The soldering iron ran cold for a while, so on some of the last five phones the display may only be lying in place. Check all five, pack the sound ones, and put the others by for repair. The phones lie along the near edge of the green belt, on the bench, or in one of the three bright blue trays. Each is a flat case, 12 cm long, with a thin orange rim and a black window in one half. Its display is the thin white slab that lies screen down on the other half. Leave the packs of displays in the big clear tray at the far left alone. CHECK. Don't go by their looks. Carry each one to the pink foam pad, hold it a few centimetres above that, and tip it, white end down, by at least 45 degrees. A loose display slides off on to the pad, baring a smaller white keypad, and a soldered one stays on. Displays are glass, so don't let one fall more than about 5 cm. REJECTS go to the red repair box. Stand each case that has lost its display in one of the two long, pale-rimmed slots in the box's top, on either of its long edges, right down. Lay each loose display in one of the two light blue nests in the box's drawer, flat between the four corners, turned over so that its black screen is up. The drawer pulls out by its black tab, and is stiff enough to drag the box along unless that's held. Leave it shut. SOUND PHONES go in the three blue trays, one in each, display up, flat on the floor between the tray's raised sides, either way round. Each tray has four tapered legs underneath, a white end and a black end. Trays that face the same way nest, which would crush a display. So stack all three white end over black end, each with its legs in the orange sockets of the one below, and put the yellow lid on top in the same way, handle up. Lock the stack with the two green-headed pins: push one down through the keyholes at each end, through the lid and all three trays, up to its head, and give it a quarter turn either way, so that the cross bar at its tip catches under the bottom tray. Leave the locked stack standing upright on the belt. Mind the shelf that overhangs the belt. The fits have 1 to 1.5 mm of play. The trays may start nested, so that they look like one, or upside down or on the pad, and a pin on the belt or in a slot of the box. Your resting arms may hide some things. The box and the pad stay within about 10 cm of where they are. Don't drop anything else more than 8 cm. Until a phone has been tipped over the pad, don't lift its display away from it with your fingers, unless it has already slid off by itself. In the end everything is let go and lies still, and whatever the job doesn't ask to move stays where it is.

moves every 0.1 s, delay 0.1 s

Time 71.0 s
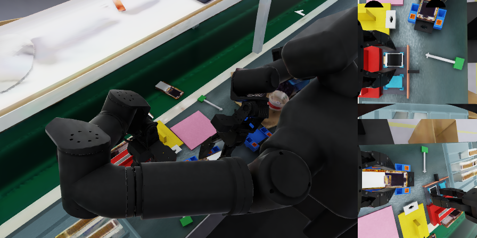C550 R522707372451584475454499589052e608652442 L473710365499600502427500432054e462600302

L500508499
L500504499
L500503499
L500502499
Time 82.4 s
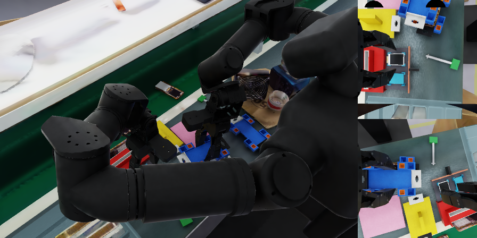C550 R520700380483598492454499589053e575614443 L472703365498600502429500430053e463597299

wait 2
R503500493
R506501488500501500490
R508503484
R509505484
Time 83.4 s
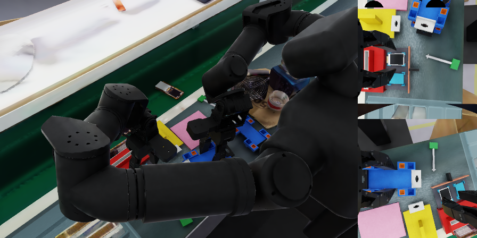C550 R524702374483598492454499589053e574616442 L472702365498600502429500430053e463597299

Re501506499
hold
hold
hold
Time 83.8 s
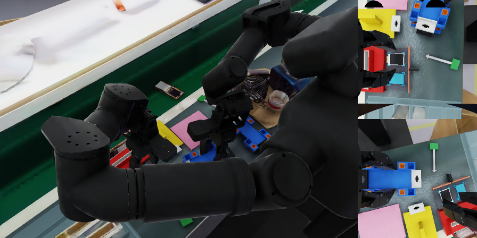C550 R524702373483598492454499589053e574618442 L472702365498600502429500430053e463597299

R499503501
R499506501
R501508499
R502508499
R502505499
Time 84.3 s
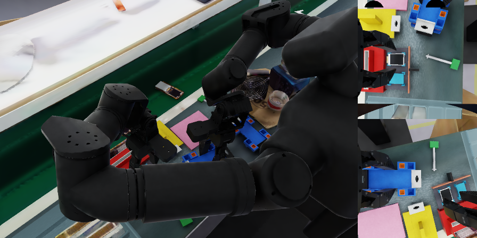C550 R524704373483598492455499589053e574619442 L472702365498600502429500430053e463597299

R501502499
R500500500
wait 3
R500500500500500500521
R500500500500500500521
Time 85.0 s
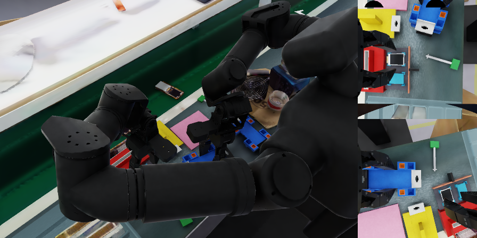C550 R524704373483598492454499589054e574619442 L472702365498600502429500430053e463597299

R501496500500500500517
R501492500500500500507
R501481501
R501472502
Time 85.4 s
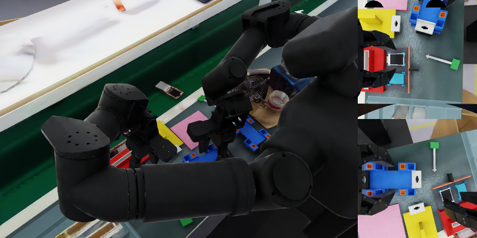C550 R524702373483598492455500589072e574618442 L472702365498600502429500430053e463597299

R504471511 L509499517506500501500
R508475519500500502500e518490515 L518499533512499502500
R510483524500502503500e526498518 L538497542525498500500
R510489522499503503500 L552496543536496498500
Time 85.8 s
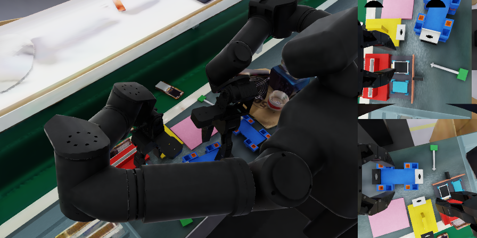C550 R526692378482598492455499589072e579613446 L476702375495599516430508429053e463598298

R511492521499502503500 L562494541537492488505
R510492521499502504500 L564493540535490479505
R511493521498503504500 L549496540527485473508
R511493521498503504500 L541500537520483466505
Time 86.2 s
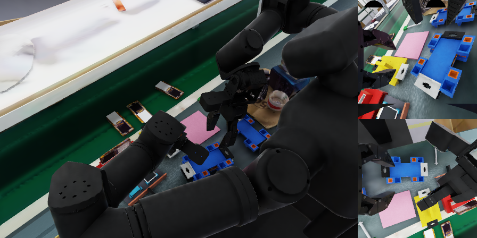C550 R530689387477597491458498591072e590613453 L497697395505577564446556437057e464608285

R510493520499503504500 L521501540514479465507
R509493518499502503500 L507504537508477465505
R508494516499502503500 L494503536504475466506
R507494516499502503500 L486503534501473466500
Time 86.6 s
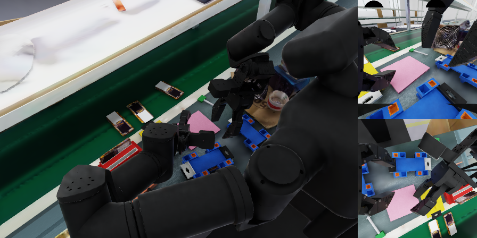C550 R534686395472595490462498592072e601613457 L505697411516556581503582443064e463616290

R508495513499502502500 L478503532499471468505
R506495513499502502500 L475504529498470469500
R506496512499502503500 L471505526497468471500
R506496513500502503500 L469506524496467472500
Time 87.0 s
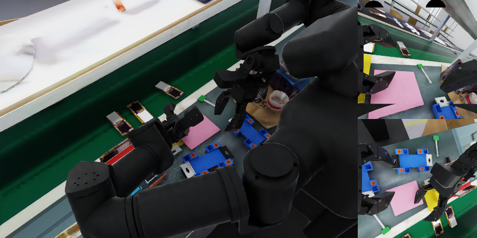C550 R536684400468594490464498593072e610613459 L496698423505551586563565457069e464623297

R506496511 L468505522495466473500
R505496510499501502500 L467505520494465475500
R505496510e518504500 L468504519493465477500
R506497511499502502500 L468505518493464478500
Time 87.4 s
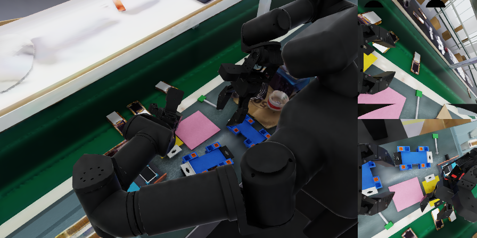C550 R538683405466593490466498594072e617613460 L482701430484560578595531496069e464628304

R505496510 L464505518492463480500
R506496512500502502500 L462507517491462481500
R506495514 L460507517492465484500
R508495515499501502500 L460510516493469487500
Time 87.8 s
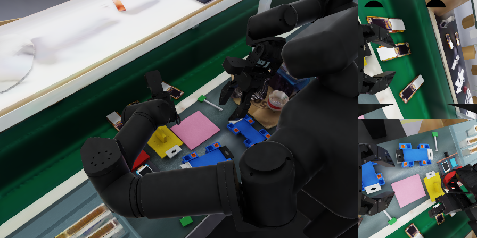C550 R540681409463592489468498595072e624613460 L468704436467576556589505545069e467632317

R507494516 L469510511495481493500
R507495515 L481509507498492497500
R504497508 L492506502
R502499503 L498502501
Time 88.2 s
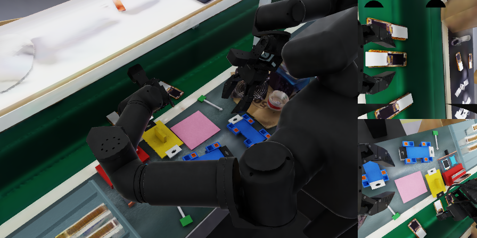C550 R542679415462592489469499595072e631612460 L458707439463582544576500565069e469633326

L502501501
hold
hold
hold
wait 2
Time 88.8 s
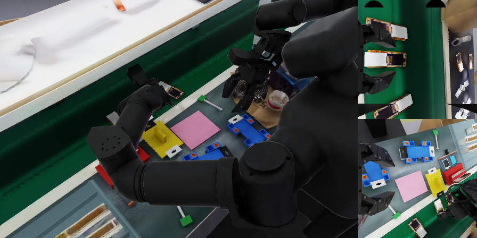C550 R543679415462592489469498595072e632612460 L458707439463582544576499565069e469633326

hold
L500502500
L499504500
L498509501
L497514502
L497517501
L496517501
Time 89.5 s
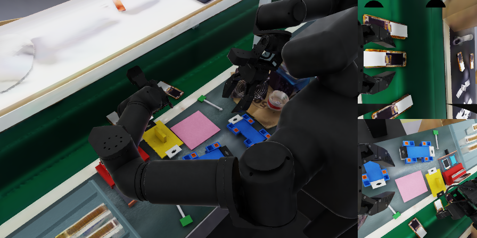C550 R543679415462592489469498595072e632612460 L457710441464582544577499564069e470634327

L497513501
L498509500
L499504500500501501470
L500503499500501501470
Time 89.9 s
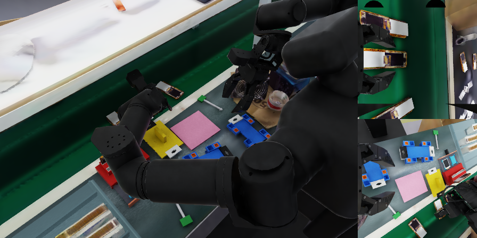C550 R543679415462592489469498595072e632612460 L456714441464582544577499564067e471636329

L500502499500500500476
L500501499500500500489
L500501499500500500489
L500501499500500500489
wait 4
L503495501
L506489503
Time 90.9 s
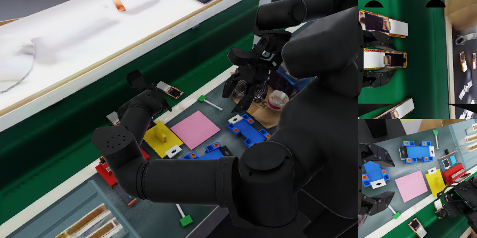C550 R543679415462592489469498595072e632612460 L456715441464582544577499564052e471635329

L523483510500507500490
L538479517501514500490
L557482515501525500490
L565487509500533501490
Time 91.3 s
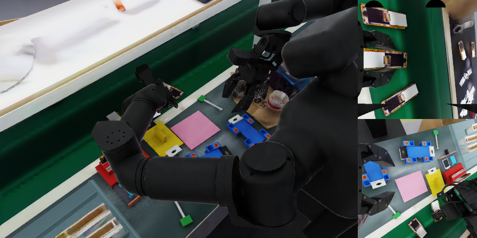C550 R543679415462592489469498595072e632612460 L468710445471582549585499552052e471633330

L566492497500537501490
L564494490501538501490
L562498478500539501490
L561499471500540501490
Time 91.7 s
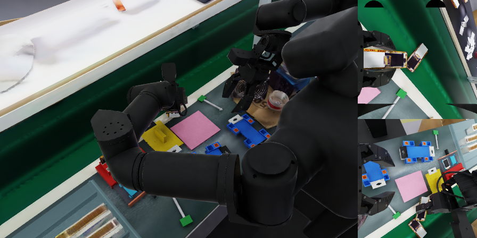C550 R543679415462592489469498595072e632612460 L496708443500582558600499501052e469626330

L556499466500542501490
L554499464500543501490
L546494471504530499490
L543490478507518496490
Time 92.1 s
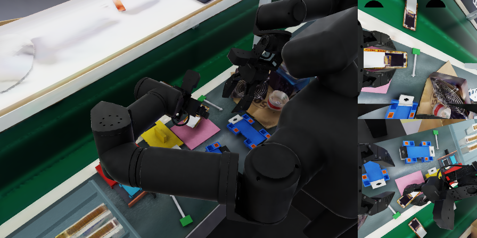C550 R543679415462592489469498595072e632612460 L520708431532581549584500445052e466621327

L524484485515508488490
L506480491522502481490
L490485489522499479490
L493487489521500479490
